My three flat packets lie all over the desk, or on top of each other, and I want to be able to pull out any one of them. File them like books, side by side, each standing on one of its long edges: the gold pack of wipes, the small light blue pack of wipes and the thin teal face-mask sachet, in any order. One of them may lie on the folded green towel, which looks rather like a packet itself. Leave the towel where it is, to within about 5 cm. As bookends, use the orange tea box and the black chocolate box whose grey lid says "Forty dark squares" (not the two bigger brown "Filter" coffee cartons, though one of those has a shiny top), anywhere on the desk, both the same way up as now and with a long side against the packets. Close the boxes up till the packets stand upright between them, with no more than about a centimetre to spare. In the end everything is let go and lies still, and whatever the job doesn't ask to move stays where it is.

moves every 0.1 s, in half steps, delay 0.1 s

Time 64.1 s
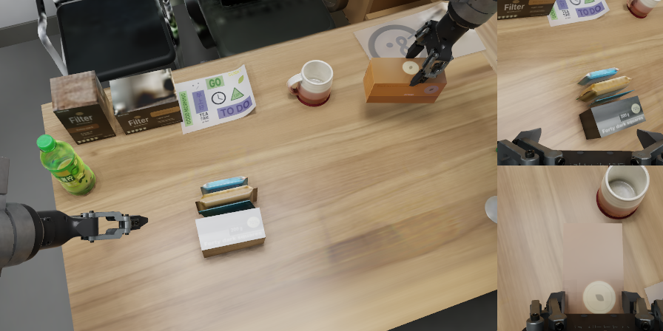C565 R582684389478598502501498600059e600571306 L447665304541584536591462486103e427536213

R441484485
R425480480500494500490
R451486490
R453492490
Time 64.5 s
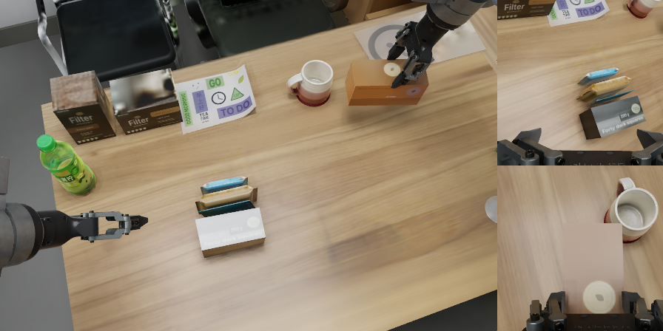C565 R571682386478597502498498600059e597567305 L447665304541584536591462486103e427536213

R443496485502498500490
R425494480500494502490
R451492488
R455496490500496500490
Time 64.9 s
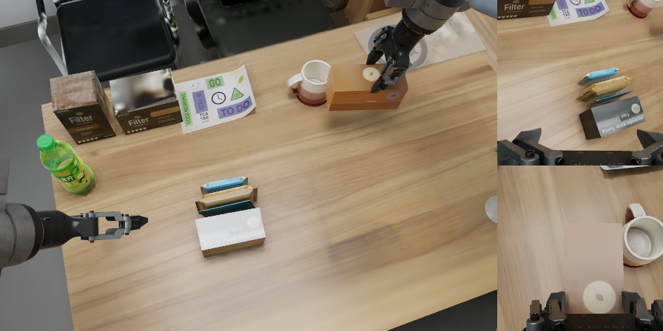C565 R560681383477597501496498600059e593564304 L447665304541584536591462486103e427536213

R441498485
R423498479502494500490
R451498488
R453502488
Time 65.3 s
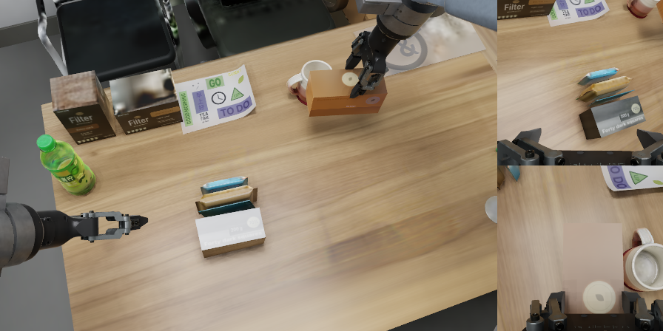C565 R548682380477597501494498600059e588562305 L447665304541584536591462486103e427536213

R443508487500498500490
R425512480500494502490
R455510486
R457512484500496500490
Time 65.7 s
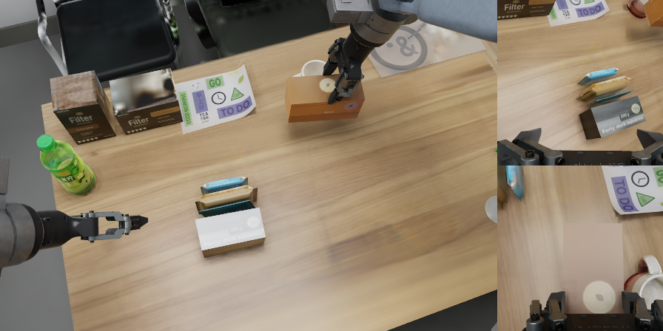C565 R536684377477597500491498600059e583562306 L447665304541584536591462486103e427536213

R443516485
R428518478498494500490
R455512486
R457512490
